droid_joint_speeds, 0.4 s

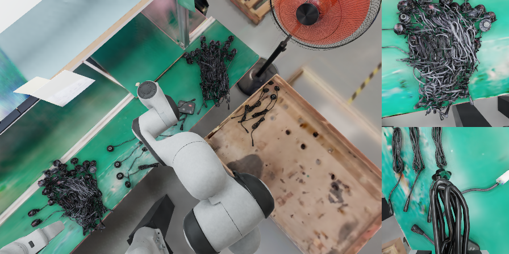R joints -3 -2 0 -136 -2 134 -30, 489 -261 375, -1 -3 -100, 96 -28 0, 24. L joints 11 -37 18 -155 10 120 65, 307 397 453, 4 -3 -100, 0 -100 3, 78. Camera 226 -239 1246, 13 -10 -99, -59 -81 0

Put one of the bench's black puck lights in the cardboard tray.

[-0.14, -0.08, -0.18, -0.07, -0.05, 0.00, -0.24, 0.82, 0.00, 0.00, 0.00, 0.00, 0.00, 0.00, 0.00, 0.00]
